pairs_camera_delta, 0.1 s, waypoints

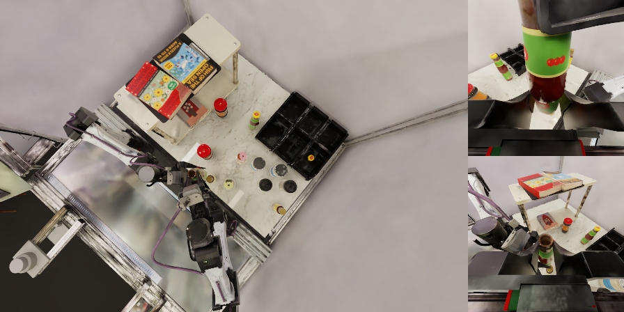R -142 66 646, -30 -93 23, 95 -30 2, 31. L -130 77 771, 100 -1 0, 1 99 -12, 47. Camera 1024, -1 -13 -99

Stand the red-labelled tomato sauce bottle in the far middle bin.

R: position x=-1 y=-2 z=+6 rotation rx=-0.6 ry=-0.1 rz=-0.5 grip=-15 | L: position x=+0 y=+0 z=-1 rotation rx=-0.2 ry=+0.2 rz=-0.3 grip=-15
